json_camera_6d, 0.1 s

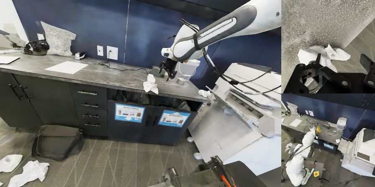R 175 -128 713, -22 61 76, 57 72 -41, 88. Camera 380, 18 -83 -53
{"arm": {"position": [0.175, -0.128, 0.713], "rotation": [0.794, -0.347, 0.499, 0.568, 0.715, -0.408], "gripper": 0.088}}

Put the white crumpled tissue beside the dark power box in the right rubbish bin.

{"arm": {"position": [0.158, -0.155, 0.728], "rotation": [0.649, -0.448, 0.614, 0.726, 0.606, -0.325], "gripper": 0.088}}
